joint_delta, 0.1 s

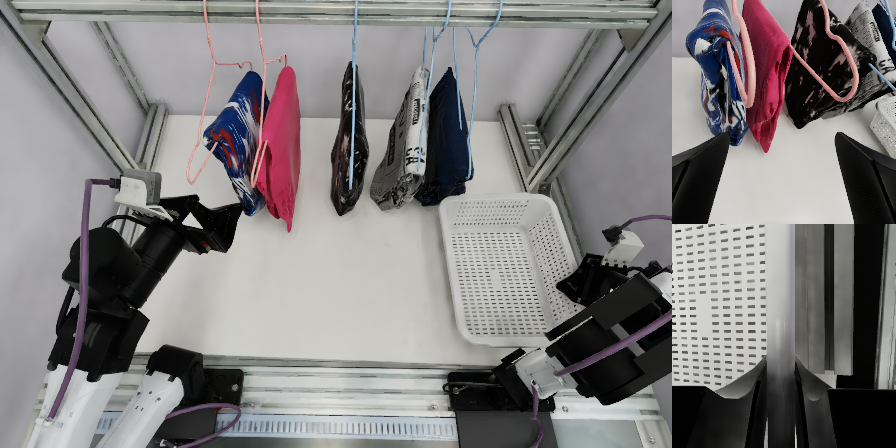R joints -61 80 44 -39 -44 -49, 204 -466 78, 69 18 -70, 0 -97 -25, 16. L joints -13 28 43 -17 7 -13, 234 221 331, 93 -36 -3, -34 -91 25, 86. Camera -116 12 859, 51 1 -86, 1 -100 -1

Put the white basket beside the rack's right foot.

R501495499485493503484
